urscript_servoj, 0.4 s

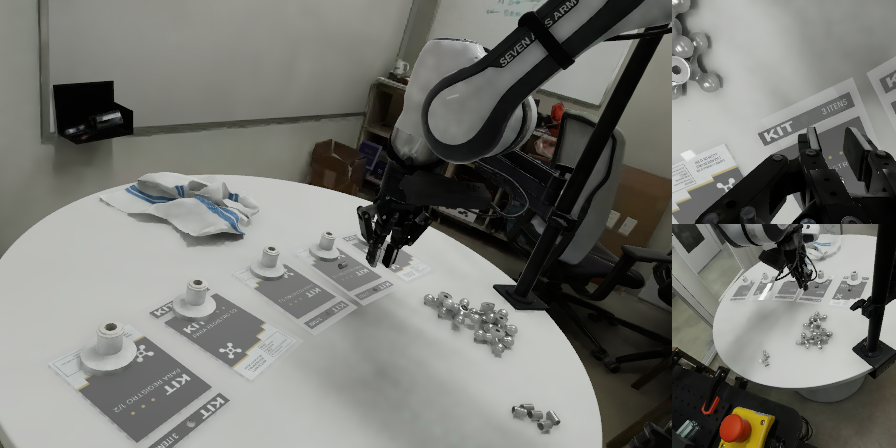R joints -25 52 9 -100 -15 150 28, 618 -168 67, -1 1 -100, 55 83 1, 25. Camera 380 460 403, 43 -81 -41, -80 -55 25
servoj([-0.4308, 0.9052, 0.1531, -1.7419, -0.2633, 2.6256, 0.4911])
rq_move(181)

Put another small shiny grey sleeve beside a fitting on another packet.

servoj([-0.2826, 0.6858, 0.0024, -2.1904, -0.0648, 2.8772, 1.0899])
